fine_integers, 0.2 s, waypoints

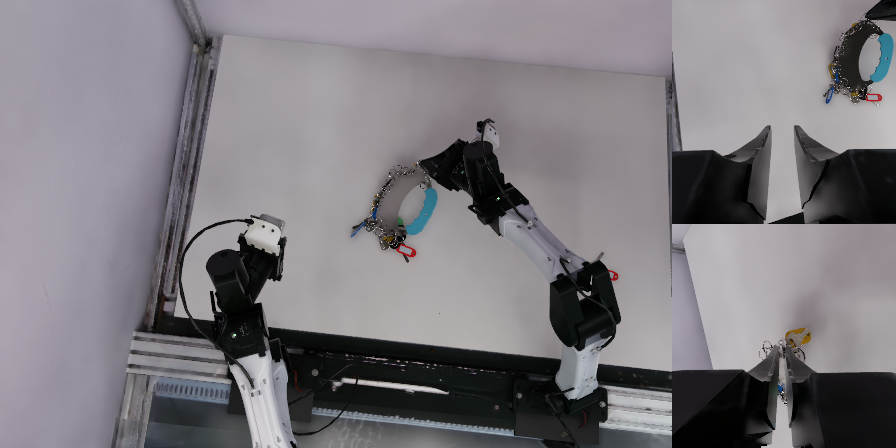R 473 19 97, 64 47 -61, -11 -73 -68, 1. L 242 315 232, 87 -24 -43, -26 -97 2, 19. Camera 11 173 1369, 23 3 -97, 11 -99 0
47261,1905,9739,-23061,4568,-7923,138,24159,31531,23249,25151,-3167,15750,1947

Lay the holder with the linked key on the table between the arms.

47183,1749,9541,-23130,4555,-7922,0,24151,31528,23233,25154,-3161,15733,2010
